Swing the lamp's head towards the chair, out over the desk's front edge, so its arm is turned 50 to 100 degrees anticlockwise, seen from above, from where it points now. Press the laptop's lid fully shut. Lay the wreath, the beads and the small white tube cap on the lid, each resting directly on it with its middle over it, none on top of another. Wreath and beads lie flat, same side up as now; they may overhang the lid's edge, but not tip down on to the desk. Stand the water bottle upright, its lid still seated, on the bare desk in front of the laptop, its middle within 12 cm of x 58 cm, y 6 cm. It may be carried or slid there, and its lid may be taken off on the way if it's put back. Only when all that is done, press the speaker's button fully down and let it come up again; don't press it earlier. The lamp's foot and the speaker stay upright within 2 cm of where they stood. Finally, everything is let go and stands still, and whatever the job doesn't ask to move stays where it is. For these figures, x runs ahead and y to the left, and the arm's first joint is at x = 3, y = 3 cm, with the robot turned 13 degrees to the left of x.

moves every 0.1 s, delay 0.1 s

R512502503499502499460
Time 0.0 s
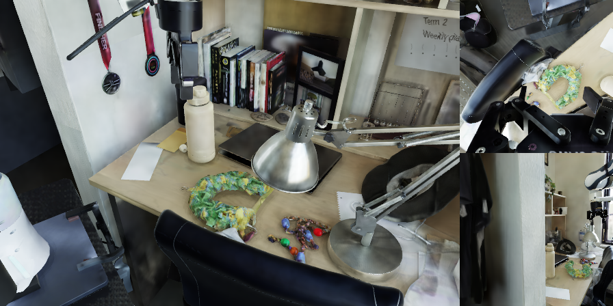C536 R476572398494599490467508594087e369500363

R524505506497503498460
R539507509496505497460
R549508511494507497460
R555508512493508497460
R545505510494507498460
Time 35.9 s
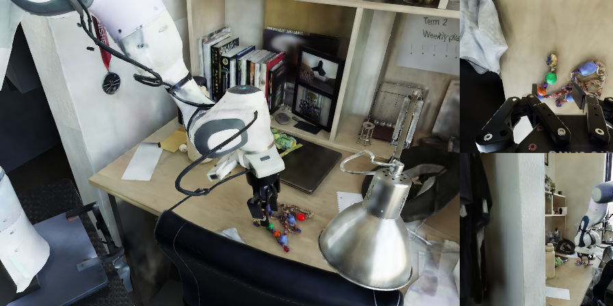C536 R527661404522597488547501588057e427522399

R489494501
R492494502
R495496501
R498498500
hold
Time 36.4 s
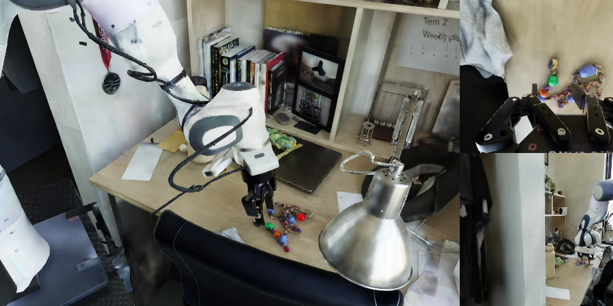C536 R523659404521597488549500587057e425520399

R502501499
R502502500
R502502500
R502502500
R502502500
R502502500
R502502500
R502502500
R502502500
R502502500
R502502500
R502501500
R503501500
R503500501
R503500501
R502500500
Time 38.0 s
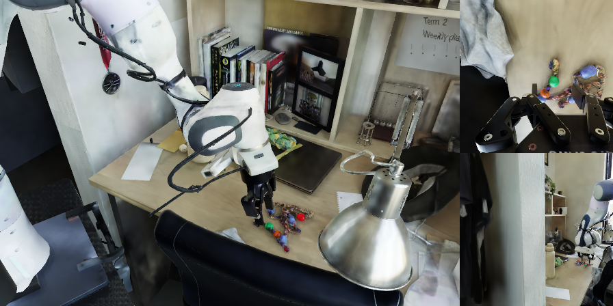C536 R523659404521597488549500587057e425520399

hold
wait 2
R500507500
R500515501
R500521501
R501525502
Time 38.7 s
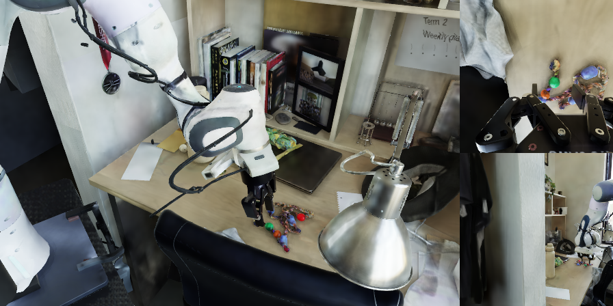C536 R523661404521597487548501587057e426521399

R502525502
R502524503
R503516503
R503509504502502499500
R503503504503502499500
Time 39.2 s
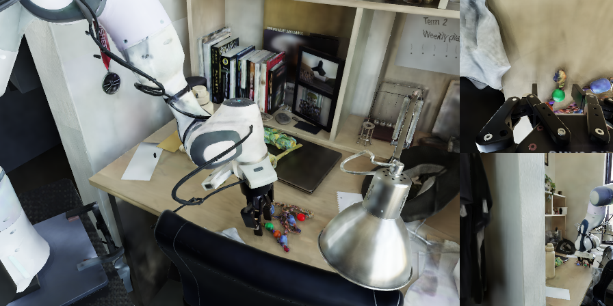C536 R523669403520597486547503588057e430526401

R502500504503502499500
R502500504503502499460
R501500503502501499460
R500500503502501499460
R500500502501500499460
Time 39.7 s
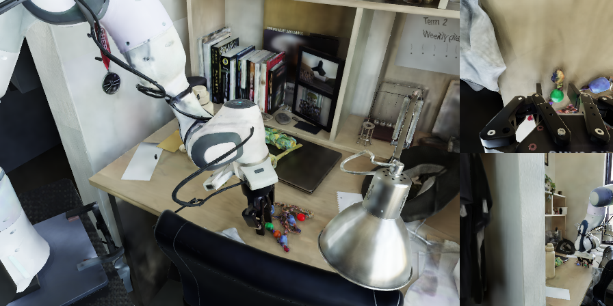C536 R524670404521597488549501587041e431526401

R499500500501500500463
R498500500500499500469
R498500499500499500469
R498500499500499500469
R498500499
R498500499
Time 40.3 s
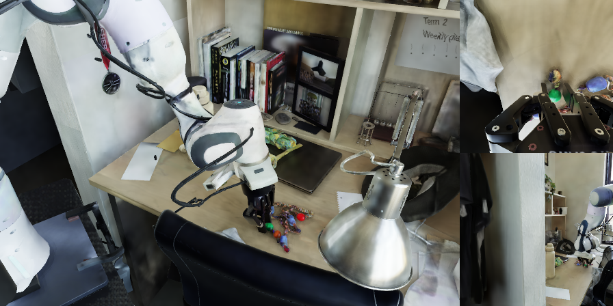C536 R524670404521597488549500587030e431526401

R498500499
hold
R499488500
R499476501
R508462516500501500490
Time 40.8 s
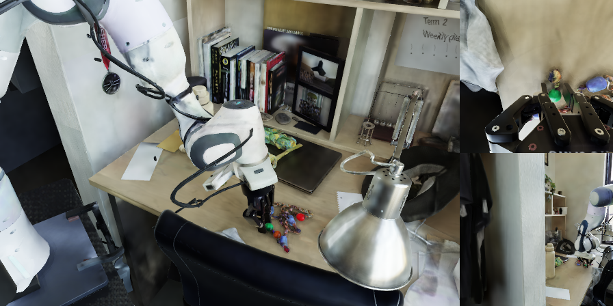C536 R524670404522597489549499587030e430526401

R515451530
R519456540499503502490
R522465545498504502490
R524477543498505502490
R518488528497504501490
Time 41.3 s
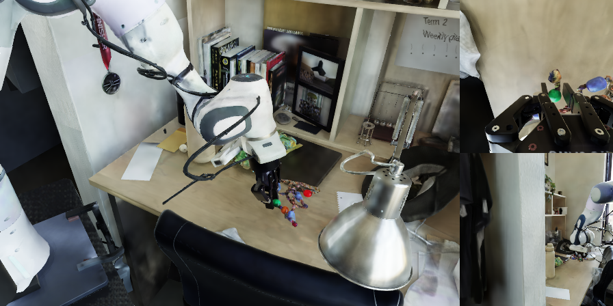C536 R529657417522597491548497588030e427523402

R521495527497505501490
R524500530497505501490
R528500537497505501490
R523500531497505501490
R524501534497505501490
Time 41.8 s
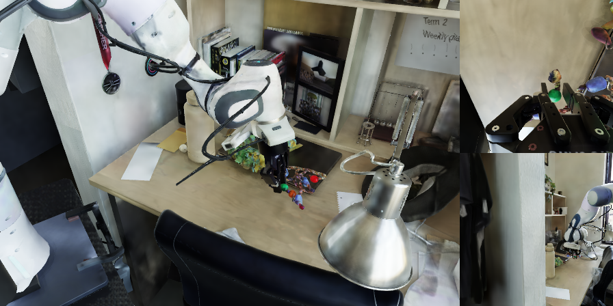C536 R536654428522597490550497587030e428527406

R525501537497505501490
R528500542498506501490
R523500533498505501490
R524501535497505500490
R525501537497505500490
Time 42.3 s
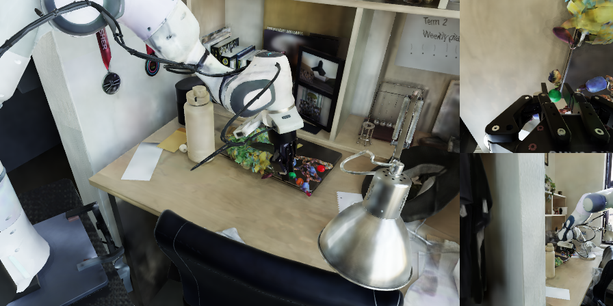C536 R543654440521597490551498586030e432534411

R527500543497505500490
R522500535498505501490
R523502536498505501490
R524504537497505500490
R526504539497505500490
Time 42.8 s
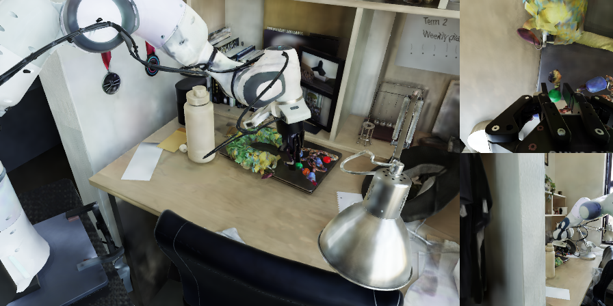C536 R549654452520597489553498585030e435544415

R524509537498505500490
R521513532498505500490
R518514525498505500490
R515513519498504500490
R511512514498504500490
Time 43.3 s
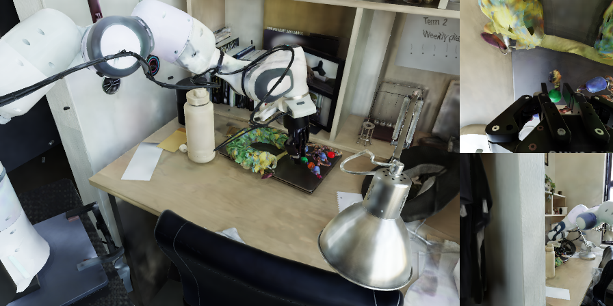C536 R555658462520597488555499584030e440557418

R507510510498504500490
R504509507498504500490
R502508506499504500490
R500507506499503500490
R499507506499503500490
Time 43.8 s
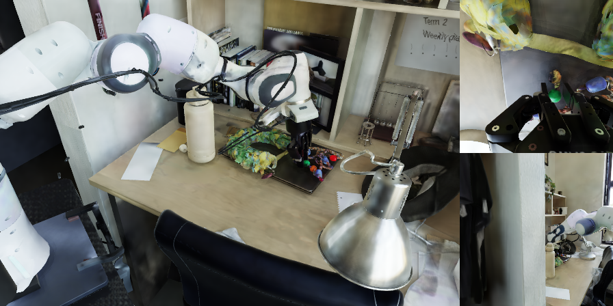C536 R558662464520597488556499583030e442564418

R500506506499503500490
R500504506499503500490
R501502506499503500490
R500500506499503499490
R500499505499503500490
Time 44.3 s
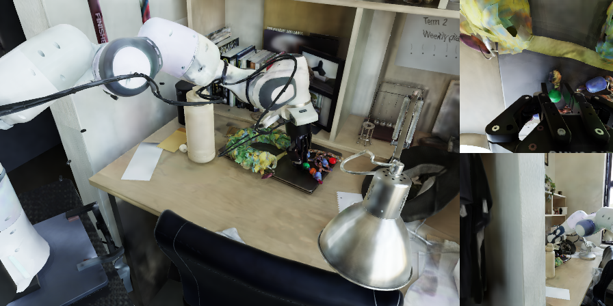C536 R558664464520597488556499583030e443566418

R499499505498503500490
R499499505498503500490
R499499505498503500490
R499500503
hold
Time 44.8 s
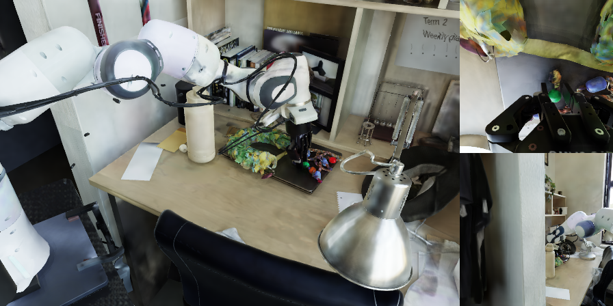C536 R558664465519597487558499582030e443568419

hold
R500499498
R500498498
R500498498
R500499498
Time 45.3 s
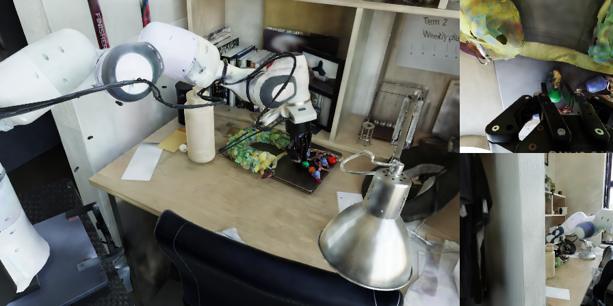C536 R557664466519597486558500581030e443569419

R500499498
R500499498
hold
hold
hold
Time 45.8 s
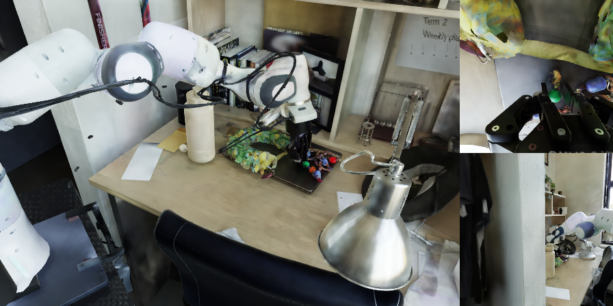C536 R558664466520597486558500581030e443569419

hold
R499500499500500500520
R499500499500500500520
R499500499500500500520
R499500500501500500513
R499500500501500500505
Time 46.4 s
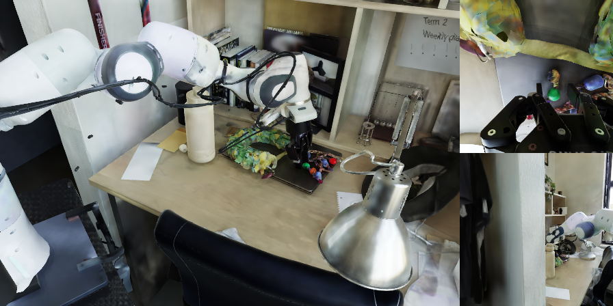C536 R558664465520597486558500581047e443569419

hold
hold
hold
hold
hold
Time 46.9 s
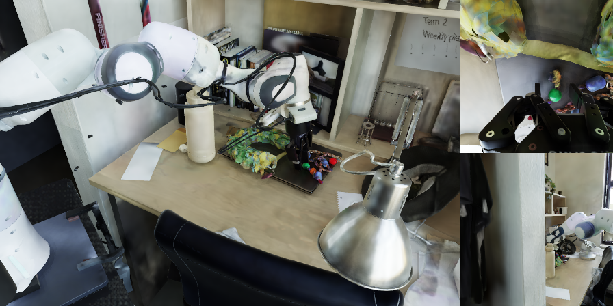C536 R558664465520597485558501581049e443569419

hold
hold
R499487501500499500500
R499475501
R495452501499497499500
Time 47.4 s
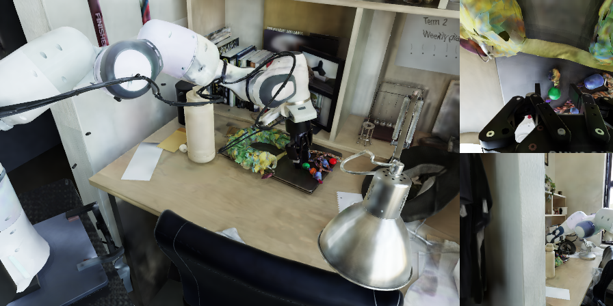C536 R558663465520597486558499581049e442566419

R491435501498496499500
R478426500497495499500
R466424500497495500500
R451431500496495501500
R441438500496494501500
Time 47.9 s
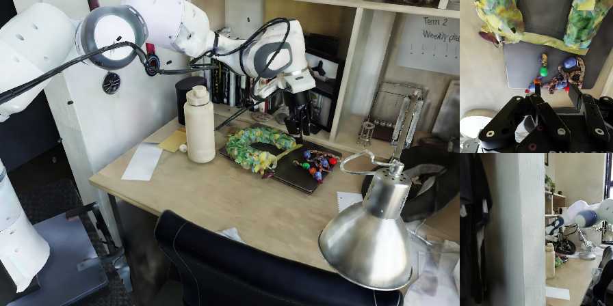C536 R555639469525596488556496583049e435550419

R432447501496495501500
R427453502496495500500
R426456503497496499500
R427458504498496498500
R429457504499497498500
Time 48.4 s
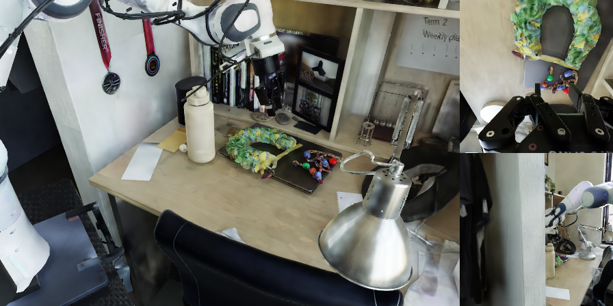C536 R531619473526596486550500587049e418527416

R431456504499497497500
R433455504499497497500
R434454504499497497500
R435452504498497497500
R436451504498498497500
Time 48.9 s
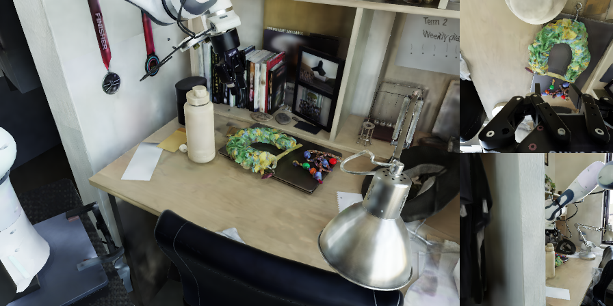C536 R504605478529595487545499589049e402511406

R444456504498498497500
R452461503498499497500
R460466502498500497500
R474473500498500497500
R475477502498500497500
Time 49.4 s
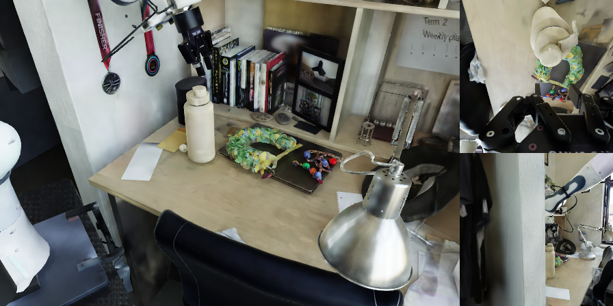C536 R481592481531594487541499591049e392504394

R472480504498500497500
R467480507498500497500
R474481506498501497500
R475491506499501497500
R476501506499502497500
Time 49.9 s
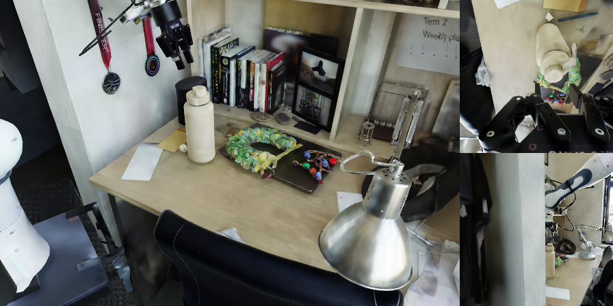C536 R467589483532594487538500592049e388502389

R473510507499502497500
R482507506499502497500
R489514508500501496500
R497521508501501496500
R499529509501501497500
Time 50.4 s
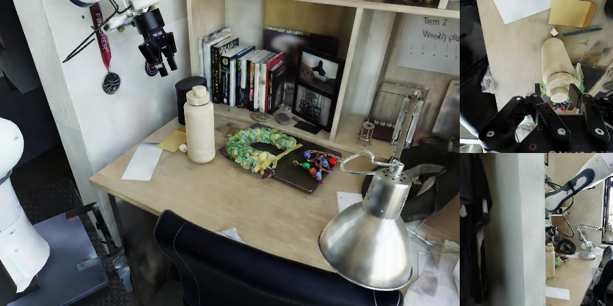C536 R455596484532593485538502592049e387501388

R503524510501502497500
R507528512501502497500
R510532514501502497500
R512538515501501497500
R513531514501501496500
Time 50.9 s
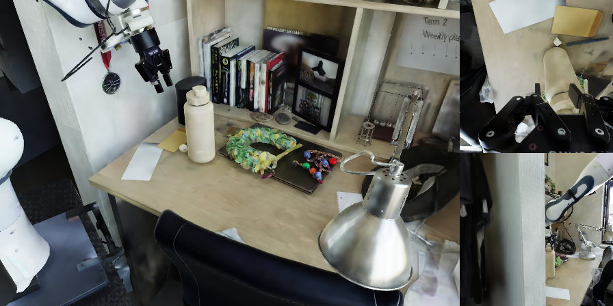C536 R451610484532594485539501592049e387502391

R514533514501501496500
R515534515501501497500
R515538515501502497500
R517531514501502497500
R519534515500502497500
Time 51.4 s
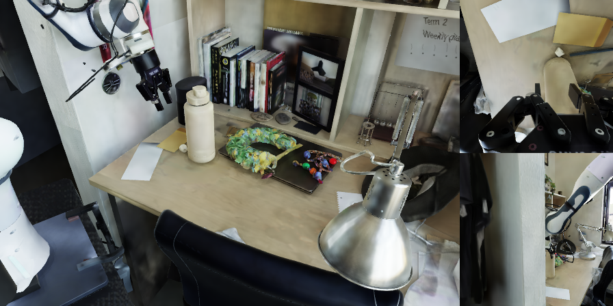C536 R449625485532594485538501592049e388504398

R521536515501501497500
R521541516501501497500
R521534515501501497500
R523536515501501497500
R524535516501501497500
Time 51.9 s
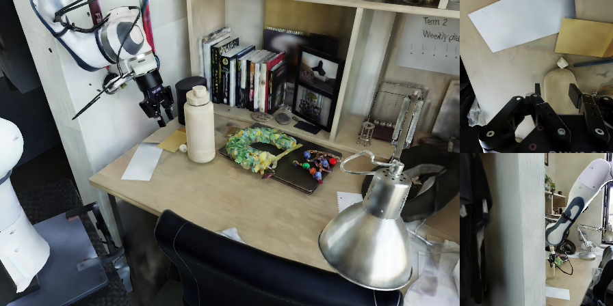C536 R449639485532594485539501592049e390508407

R525534516501501497500
R525531516501501497500
R525524517501501497500
R526519518501501496500
R527514519501501496500
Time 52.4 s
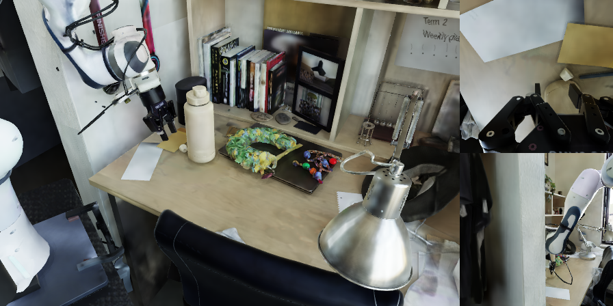C536 R450652485532594485539502592049e392513414

R527512519501501496500
R527510518501501497500
R528510518501501497500
R527509517501501497500
R527510517501501497500
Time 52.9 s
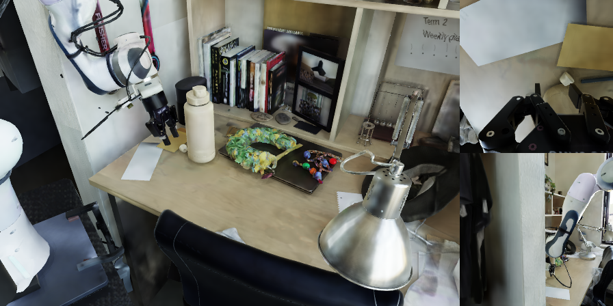C536 R451656486532594485539501592049e393515417

R525509517501501497500
R524506517501501496500
R524504517501501496500
R523501517501501496500
R523500517500501497500
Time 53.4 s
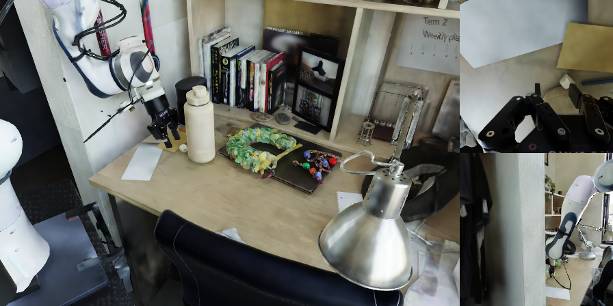C536 R452659486532594485539501592049e394517419

R523500516500500497500
R522500516500500497500
R520500514500500497500
R516498513
R511496511
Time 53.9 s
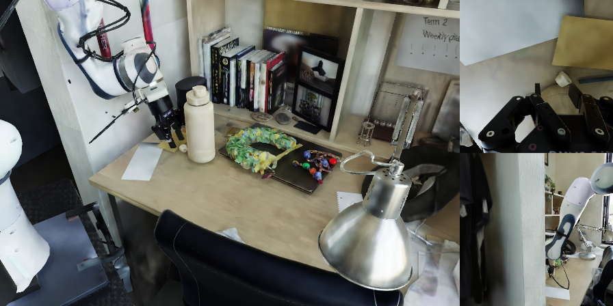C536 R456660488533593485539501592049e395519421

R505494508
R501495503
R498496500
R497498498
R496498498
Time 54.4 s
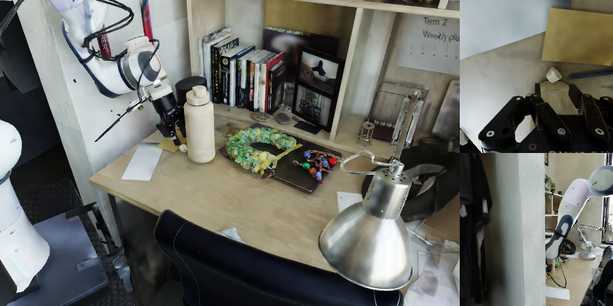C536 R459659491535593486539500592049e396520422

R496498498
R496498498
R497498498
R498498498
R498498498
R498498498
R498498498
R498499498
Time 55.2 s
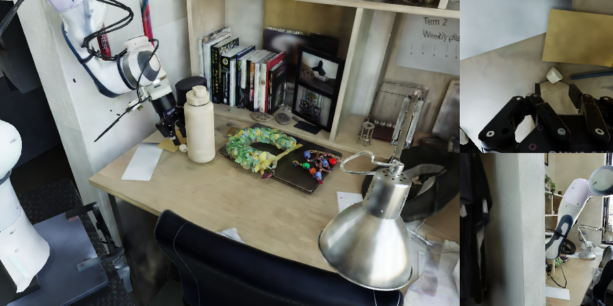C536 R458659491535593485539500592049e396520422

R498499498
R498500498
hold
hold
hold
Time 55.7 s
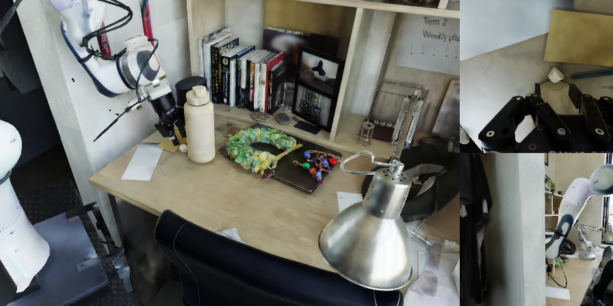C536 R458659490535593485539500592049e396519422

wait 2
R501508502
R502516503
R503523503
R504528505
R504529507
R505529509
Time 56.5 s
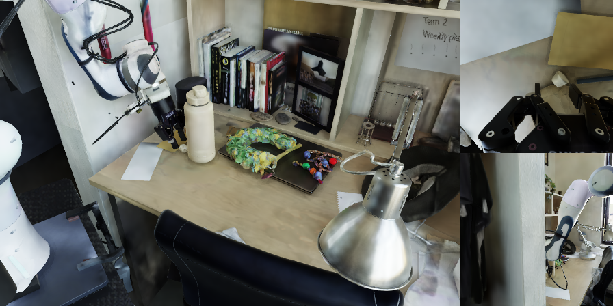C536 R457662489534593484540501592049e396520423

R506522510
R507516511
R507515508501500499460
R507515508501500499460
R507515507501500499460
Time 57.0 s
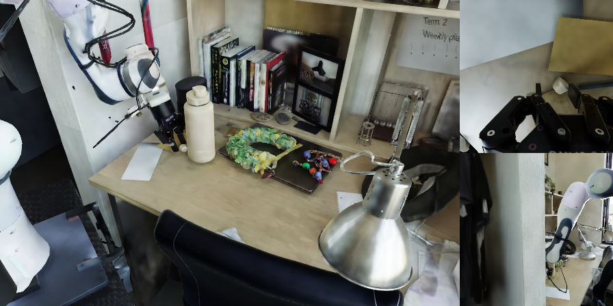C536 R457665490534593485540500592042e396522425

R506516503500500500462
R504516500500500500471
R503517498499500501481
R503517497499500501490
R503518496
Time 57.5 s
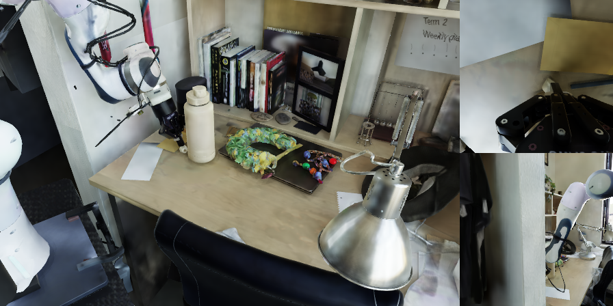C536 R458665492535593486540499592000e396523426

R504513498
R504512497
R504509499
R504502503
R504497504
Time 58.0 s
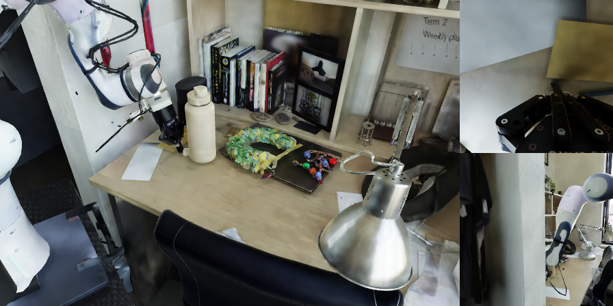C536 R457669490534593484539501592000e397525427

R504496504
R501484503
R499472501
R495450499
R491429495
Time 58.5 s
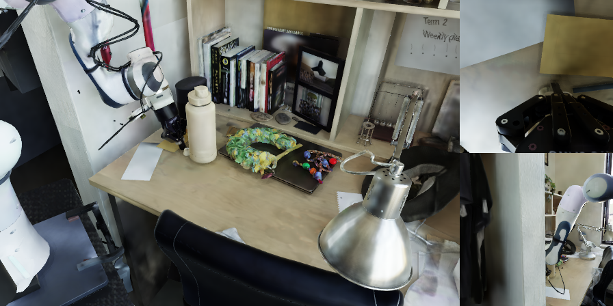C536 R459667492535593486541498591000e397524426

R487414492
R484432489498498501500
R479433486498498502500
R477433484497498503500
R476426484496498503500
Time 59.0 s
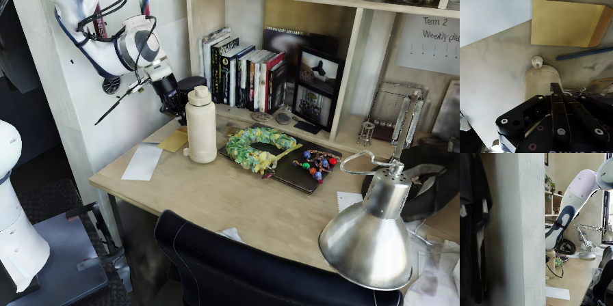C536 R461642494536592487541496591000e394514415

R477418485497498503500
R478414485497498502500
R487414484497498502500
R495416482497498502500
R514427477498498502500
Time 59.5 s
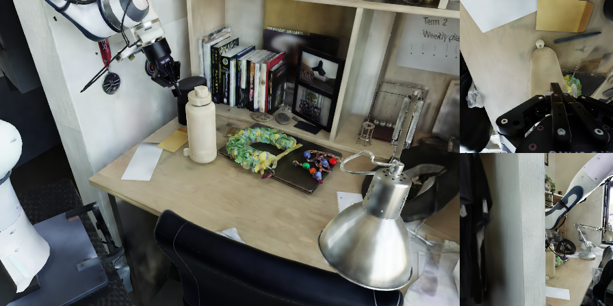C536 R458614492536592487541497591000e390506400

R529437473498498502500
R538457471497498502500
R540474471497498503500
R537485474497498503500
R525492482497498503500
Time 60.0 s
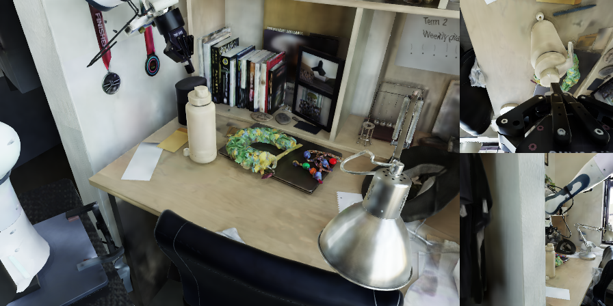C536 R473594484536592487541496591000e390503392

R525495485497498502500
R528499487498498502500
R535501486498498502500
R530502489498498502500
R532505490
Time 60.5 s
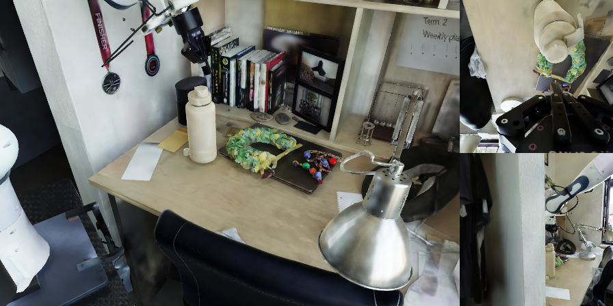C536 R485593477535592486542498591000e392503392

R534508491
R538511490
R531509493
R532512493
R532515493
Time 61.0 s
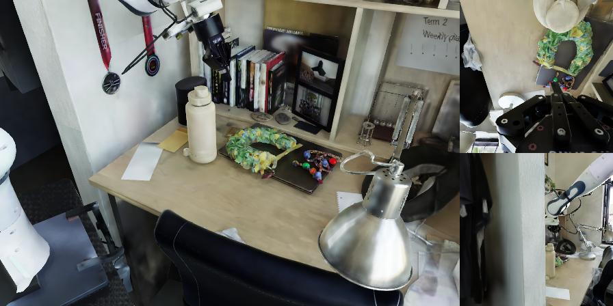C536 R499596471535592485542499591000e397505396

R536518491
R529516493
R530518493
R530521494
R533524493
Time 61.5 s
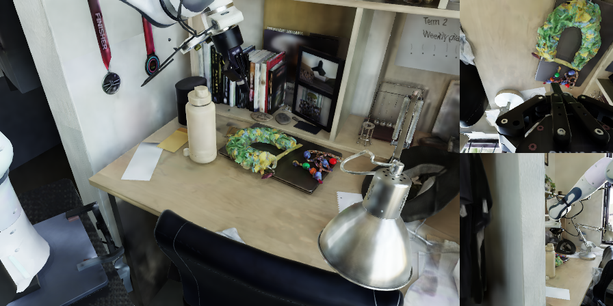C536 R512602467535593485542499591000e402509400

R527520495
R528523495
R528525496
R531528495
R526524496
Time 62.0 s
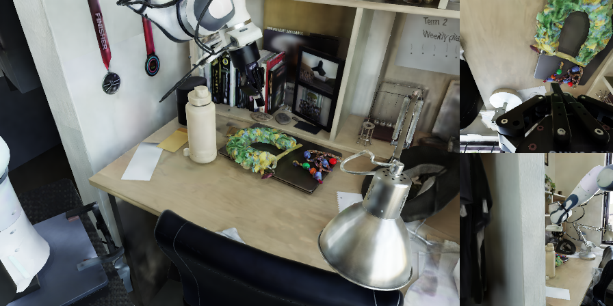C536 R523611463535593485542499591000e409513405

R527526496
R527527496
R530530495
R524525497
R525527498
